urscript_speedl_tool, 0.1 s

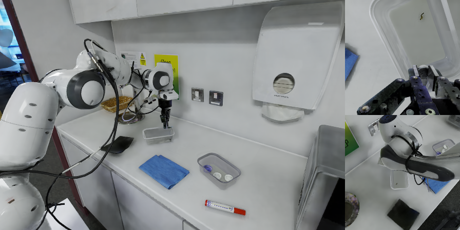R -56 486 905, -2 99 -12, 23 12 97, 20. Camera 574, -2 42 91, 100 4 0

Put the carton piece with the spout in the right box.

speedl(in_tool([-0.091, -0.078, 0.004, 0.00, 0.00, 0.00]), a=5)
rq_move(255)
